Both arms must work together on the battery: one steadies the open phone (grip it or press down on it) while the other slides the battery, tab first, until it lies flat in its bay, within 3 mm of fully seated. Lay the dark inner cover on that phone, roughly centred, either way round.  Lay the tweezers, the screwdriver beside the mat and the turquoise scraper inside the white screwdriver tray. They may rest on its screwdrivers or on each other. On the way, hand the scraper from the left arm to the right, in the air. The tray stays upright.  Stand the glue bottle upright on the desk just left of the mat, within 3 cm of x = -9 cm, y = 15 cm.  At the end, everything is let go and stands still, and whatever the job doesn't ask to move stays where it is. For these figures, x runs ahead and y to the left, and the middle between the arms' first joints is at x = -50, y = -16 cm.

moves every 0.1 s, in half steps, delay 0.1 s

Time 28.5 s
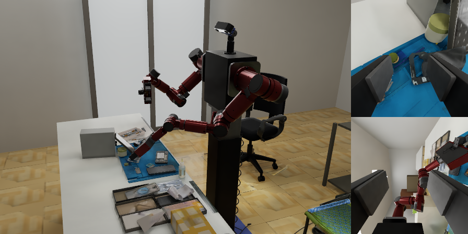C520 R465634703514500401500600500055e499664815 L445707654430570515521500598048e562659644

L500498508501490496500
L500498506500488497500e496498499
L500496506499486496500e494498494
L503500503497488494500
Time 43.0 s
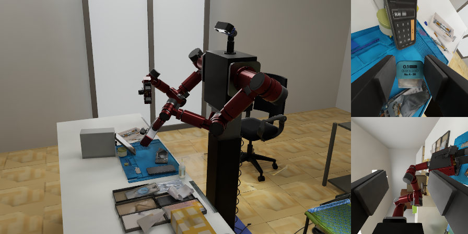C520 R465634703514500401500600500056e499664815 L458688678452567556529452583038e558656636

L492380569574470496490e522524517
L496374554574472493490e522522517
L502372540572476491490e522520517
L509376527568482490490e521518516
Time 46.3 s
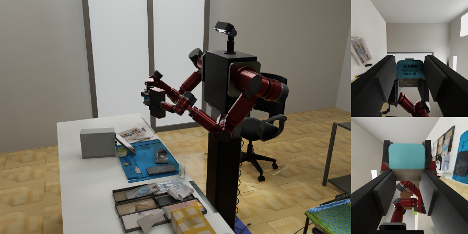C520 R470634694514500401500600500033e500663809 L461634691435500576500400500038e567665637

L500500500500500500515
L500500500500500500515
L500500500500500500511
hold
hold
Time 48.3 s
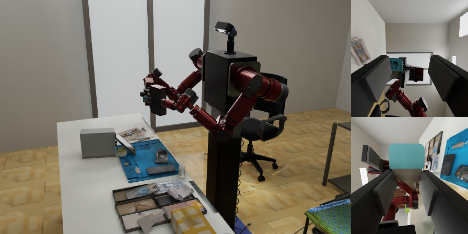C520 R467649699514526405482596524033e495660813 L462629688435500576500400500052e566664635

R427752620598488561490e470472538
R401736679606488558490e470468538
R387690720605490551490e472468538
R393632726595492541490e477472534
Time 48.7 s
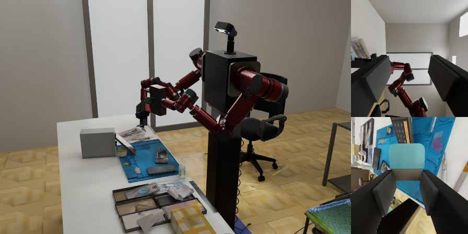C520 R448698735496588452446538575033e490654820 L462629688435500576500400500052e566664635

R415576694576494530490e483478525
R448532622546498516490e490486515
R481508546517500506490e496494504
R496500507
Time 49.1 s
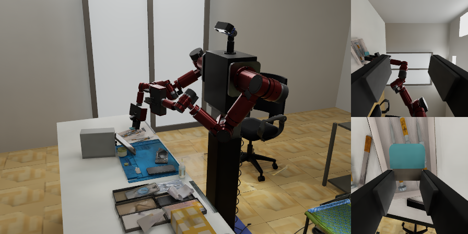C520 R436708762483598487441500581033e487651824 L462629688435500576500400500052e566664635

hold
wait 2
R500510500
R500518500
R501520501
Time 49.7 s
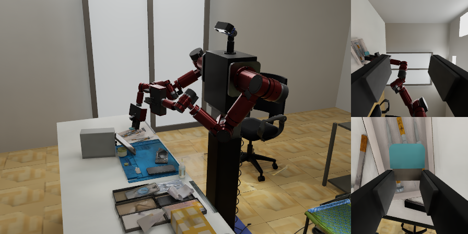C520 R436710762483598487441500581033e487651824 L462629688435500576500400500052e566664635

R501518501
R501510501501500499514
R500504500501500499509
R499500499500500500505
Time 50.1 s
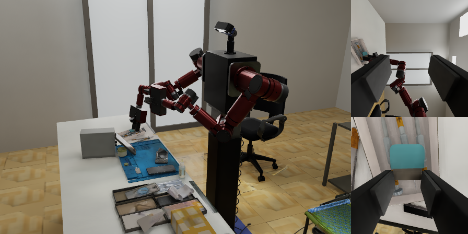C520 R436712762483598488441500581045e488652824 L462629688435500576500400500052e566664635

hold
hold
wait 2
R500490500
R500480500
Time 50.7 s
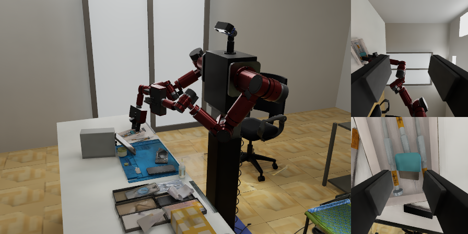C520 R436712762483598488441500581042e488651824 L462629688435500576500400500052e566664635

R500476500
R500474500
R499474499
R499472499
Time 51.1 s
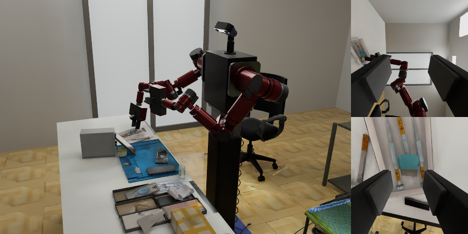C520 R436706762483598488441500581042e487650824 L462629688435500576500400500052e566664635

R499474499
R499476499
R500486500
R500496500
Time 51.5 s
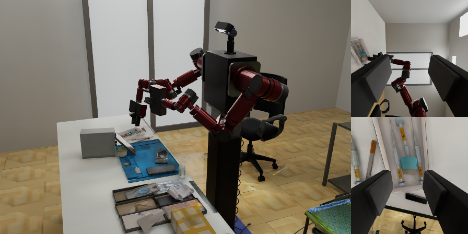C520 R436702762483598488441500581042e485649824 L462629688435500576500400500052e566664635

hold
hold
R499502484500506500500e502502484
R498506446499520499500e505504442
R507510404497532500500e513504398
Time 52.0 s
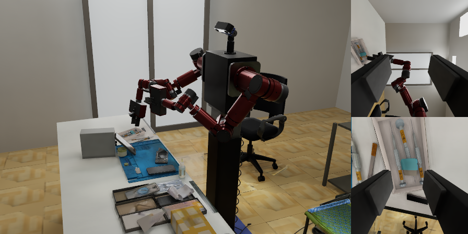C520 R435703758483598489448500585042e487649817 L462629688435500576500400500052e566664635

R522510384500536500500e525500379
R532508394500532500500e529494386
R528504426500520500500e524494424
R516502468500506500500e510496468
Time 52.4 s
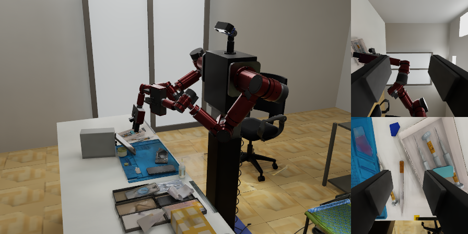C520 R440705738480598494469500595042e490648800 L462629688435500576500400500052e566664635

R504498490
hold
hold
hold
R506508503497500508476
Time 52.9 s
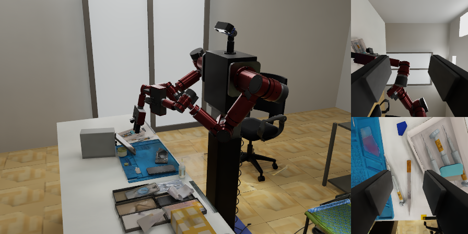C520 R440704737480598493469500595042e492650798 L462629688435500576500400500052e566664635

R510514504494500517476
R515522507494500520491
R517524509494500523500
R517526509493500521500
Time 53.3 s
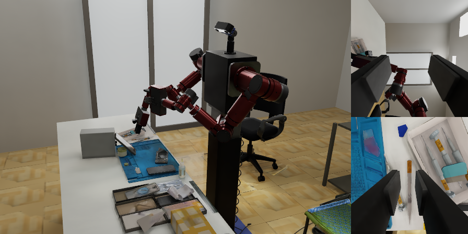C520 R442707738467594489469500595020e495656803 L462629688435500576500400500052e566664635

R517526509494500520500
R511524509498500513500
R508524506500498506500
R503522503
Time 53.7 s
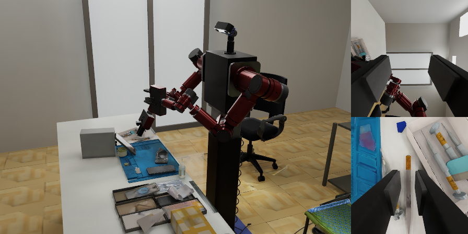C520 R444712739455588485469500595020e501663810 L462629688435500576500400500052e566664635

R501522501
R500520500
R501518501
R501510501500500500481
